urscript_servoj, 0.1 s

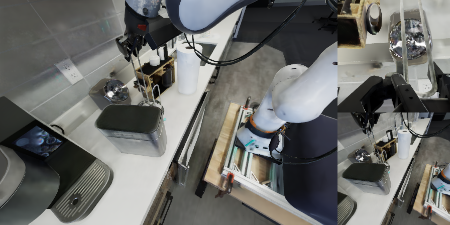R joints 1 -22 20 -128 -10 140 30, 545 191 358, 57 -2 -82, 3 100 0, 34. Camera 189 489 539, 38 -52 -76, -85 -51 -8
servoj([0.0237, -0.3927, 0.3488, -2.2297, -0.1720, 2.4387, 0.5164])
rq_move(153)

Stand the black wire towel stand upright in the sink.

servoj([0.0470, -0.4849, 0.3118, -2.3058, -0.1402, 2.4307, 0.4789])
rq_move(255)
